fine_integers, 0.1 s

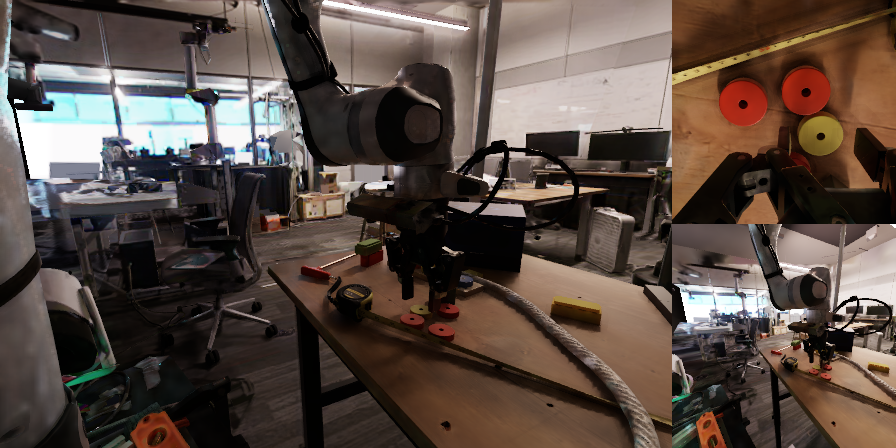R 497 2 29, 1 -1 -100, 10 99 -1, 48. Camera 65 -296 269, 64 74 -22, 76 -65 -2
49735,215,2908,1623,31320,-92,4779

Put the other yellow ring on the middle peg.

50208,341,2758,1604,31333,-43,4778
